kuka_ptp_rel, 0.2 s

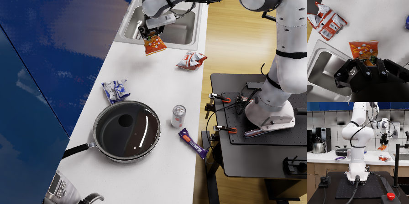R joints -14 23 -20 -107 10 129 21, 534 -337 120, 0 1 -100, 89 46 1, 51. Camera 488 640 898, 2 -60 -80, -100 -4 0

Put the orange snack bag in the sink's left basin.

PTP_REL {A1 0.11, A2 -0.02, A3 -0.12, A4 -0.01, A5 0.03, A6 -0.02, A7 0.01}
GRIP(51.0)
